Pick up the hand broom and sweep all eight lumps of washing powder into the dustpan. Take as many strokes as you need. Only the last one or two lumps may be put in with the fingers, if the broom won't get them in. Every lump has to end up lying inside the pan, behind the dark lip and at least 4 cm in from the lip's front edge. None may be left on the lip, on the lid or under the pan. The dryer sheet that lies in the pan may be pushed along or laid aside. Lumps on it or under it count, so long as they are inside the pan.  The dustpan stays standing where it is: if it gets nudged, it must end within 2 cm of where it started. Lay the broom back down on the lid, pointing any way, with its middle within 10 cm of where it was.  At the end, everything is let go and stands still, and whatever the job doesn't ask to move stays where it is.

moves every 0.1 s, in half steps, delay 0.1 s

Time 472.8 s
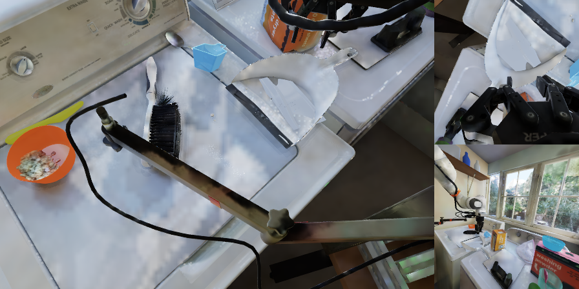C563 R545598355502600501405501531047e626480286

R560504517499552504500
R552502515499546504500
R542500509497538505500
R523496502497526503500
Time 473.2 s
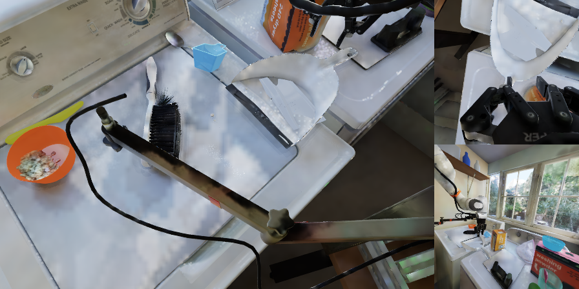C563 R555600360502600501416501555047e629479285

R516494500497522503500
R512494499499520502500
R512494499499518504500
R513494501499516504500
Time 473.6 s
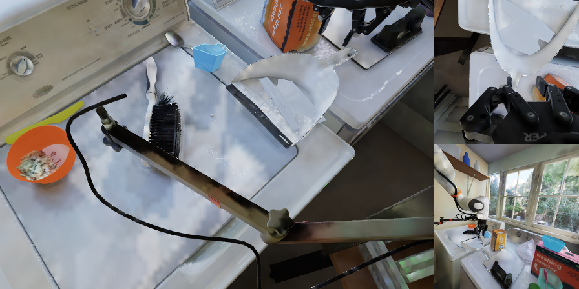C563 R559601361502600500423501564047e630479284

R513494501499516504500
R513494501499516502500
R510494499497516503500
R506492498497512503500
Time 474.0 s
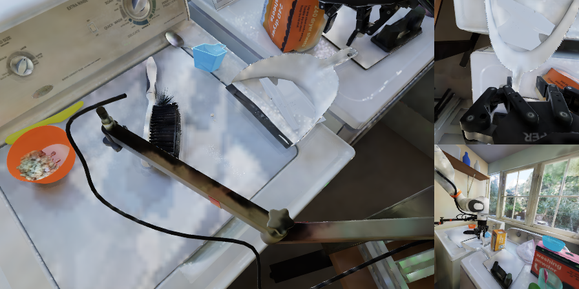C563 R562602362501600500428501570047e631479284

R501492496499508502500
R496490493
R494490491
R494490491
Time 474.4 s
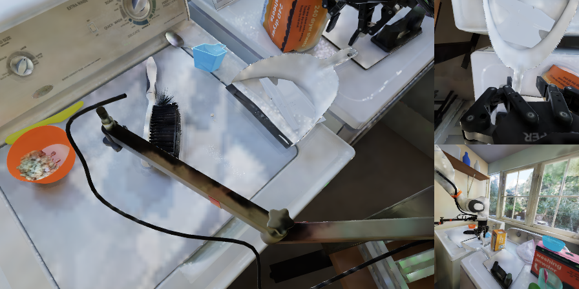C563 R563602363501600500431501572047e631479284

R494490491
R494492491
R496494493
R499496496
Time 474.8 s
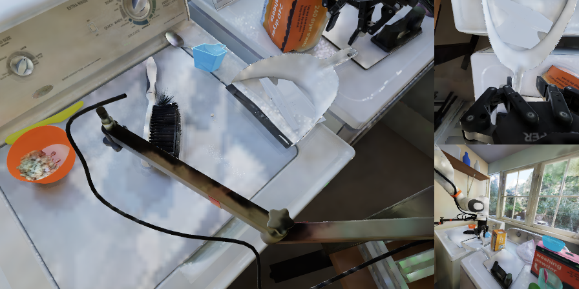C563 R562601362500600500431500573047e632479283

hold
hold
R509504504498506501500
R516504506498510501500
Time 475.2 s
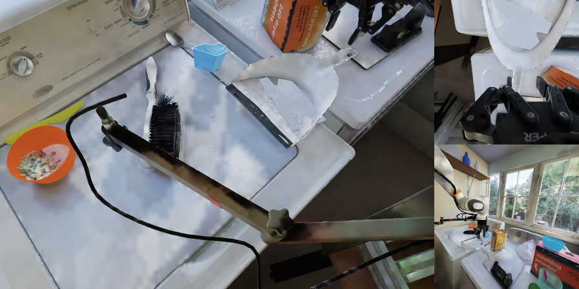C563 R562601362500600500432500573047e632479283

R519504509498514501500
R519504509500514500500
R517504510500514500500
R517504508500514500500
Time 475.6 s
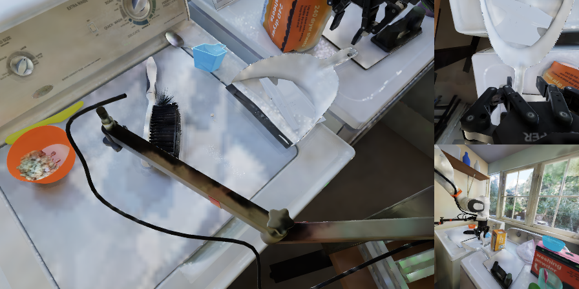C563 R565601363500600499436500577047e632479283

R517504510500514500500
R512502507500510500500
R506500507502506499500
R501500504
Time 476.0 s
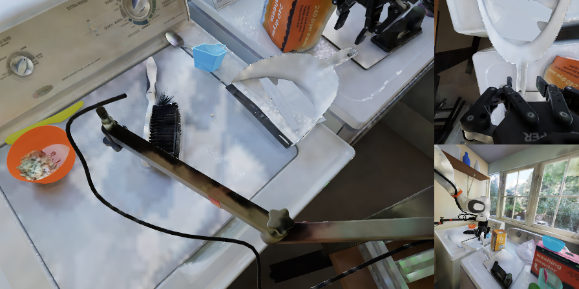C563 R567602364500600499441501581047e632479283

hold
hold
R497526505510498489500
R494552508519494478500
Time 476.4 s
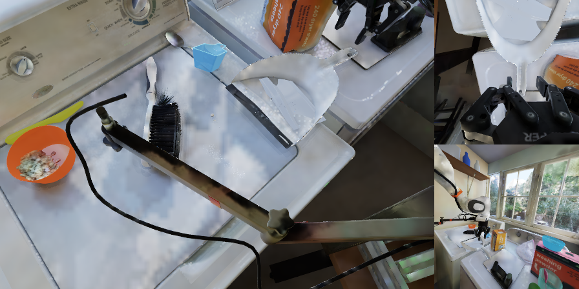C563 R567602364500600499442501581047e632479283

R490574511525490470500
R487590512525490469500
R487582514517492477500
R490570517509494487500
